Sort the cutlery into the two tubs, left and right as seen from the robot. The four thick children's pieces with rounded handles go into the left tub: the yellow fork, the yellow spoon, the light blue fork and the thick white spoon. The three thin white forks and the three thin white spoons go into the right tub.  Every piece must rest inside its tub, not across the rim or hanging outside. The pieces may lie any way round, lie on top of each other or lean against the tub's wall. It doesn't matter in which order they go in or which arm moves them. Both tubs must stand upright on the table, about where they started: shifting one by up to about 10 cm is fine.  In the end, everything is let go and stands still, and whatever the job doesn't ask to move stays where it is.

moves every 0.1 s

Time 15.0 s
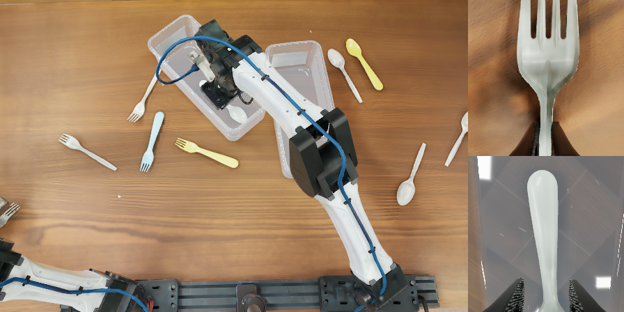C572 R496721358486598516574499567030 L367727272500600500587501451008

R501477500 L516486501
R502462498503500502500 L530473508
R502449499506500504500 L542459514501498500493
R509434497507500505500 L547453522502497502493
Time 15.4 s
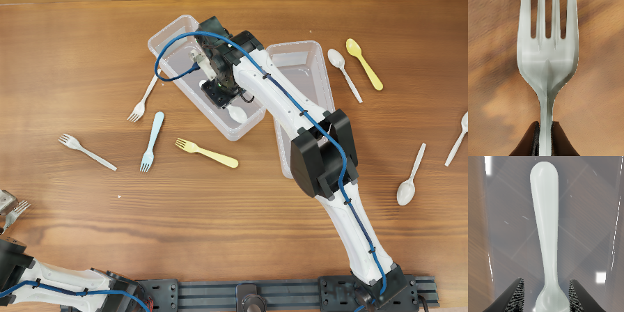C572 R498717356488598514574500567030 L377720273504600498587496450008

R513417497510500507500 L549455523503495502493
R511428500510500507500 L535473516503494501493
R517445499506499504500 L532479513503494501493
R528466495500499500500 L534480512502494499493
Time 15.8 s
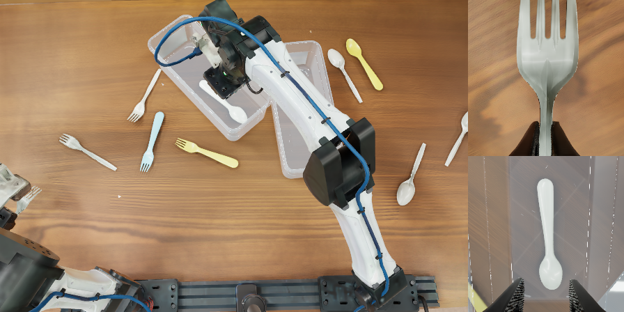C572 R500700354484597518574500568030 L388711278503600499588497452008

R532474496498500498500 L538476513502495499493
R531472499501501500500 L537473515504494500493
R528470500503502502500 L539474514504493500493
R527470498503502502500 L539475514504493499493
